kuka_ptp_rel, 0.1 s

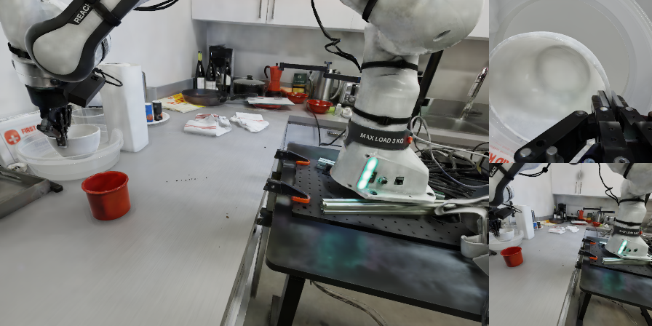R joints 6 54 4 -78 -21 140 1, 767 101 102, 18 -14 -97, -36 91 -19, 6. Camera 179 567 373, 17 -87 -45, -97 -23 7

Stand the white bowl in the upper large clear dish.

PTP_REL {A1 0.03, A2 0.32, A3 -0.06, A4 0.20, A5 0.06, A6 0.05, A7 0.03}
GRIP(0.0)
